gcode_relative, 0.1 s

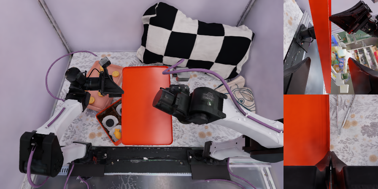R 171 -98 307, 77 4 -63, 2 -100 -4, 2. L 212 105 310, 0 -100 0, -34 0 94, 65. Camera -123 11 857, 51 2 -86, 1 -100 -2

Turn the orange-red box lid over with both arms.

T1 G91 G1 X-0.2 Y0.4 Z0.2 A0.0 B0.0 C0.0 S0.0
T2 G91 G1 X0.0 Y0.0 Z0.0 A0.0 B0.0 C0.0 S64.1
